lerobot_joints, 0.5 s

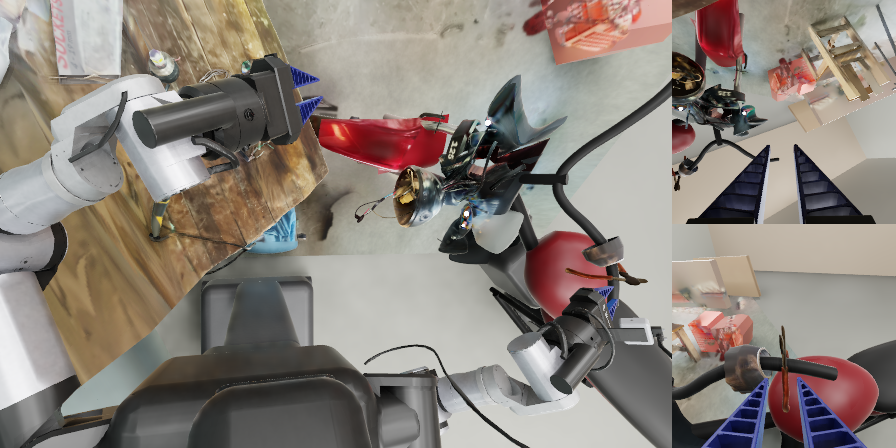R joints 16 -24 -75 -127 -23 63 -72, 123 -760 232, 40 -89 -20, -91 -41 -1, 30. L joints -79 42 -41 -96 72 57 -74, 502 -101 254, 44 -68 -58, 89 27 36, 26. Camera 300 -5 810, -3 -23 -97, 0 -97 23
{"right_j1.pos": 15.5, "right_j2.pos": -24.4, "right_j3.pos": -74.6, "right_j4.pos": -126.7, "right_j5.pos": -23.1, "right_j6.pos": 62.5, "right_j7.pos": -71.9, "right_grip.pos": 29, "left_j1.pos": -78.7, "left_j2.pos": 41.9, "left_j3.pos": -40.7, "left_j4.pos": -95.9, "left_j5.pos": 72.0, "left_j6.pos": 57.4, "left_j7.pos": -74.0, "left_grip.pos": 25}

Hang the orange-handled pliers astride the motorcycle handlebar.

{"right_j1.pos": 16.3, "right_j2.pos": -23.3, "right_j3.pos": -75.1, "right_j4.pos": -129.2, "right_j5.pos": -23.5, "right_j6.pos": 63.6, "right_j7.pos": -71.6, "right_grip.pos": 30, "left_j1.pos": -78.7, "left_j2.pos": 41.9, "left_j3.pos": -40.7, "left_j4.pos": -95.9, "left_j5.pos": 72.0, "left_j6.pos": 57.4, "left_j7.pos": -74.0, "left_grip.pos": 26}
